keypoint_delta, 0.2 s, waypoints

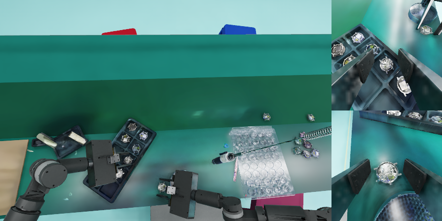R 33 804 -39, -71 69 12, 17 0 98, 56. L -120 750 73, 65 74 17, 24 1 -97, 40. Camera 821, 6 93 37, 100 -6 0

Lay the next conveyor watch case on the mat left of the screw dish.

R500490500501500504499500496 L500500500499500504501500496
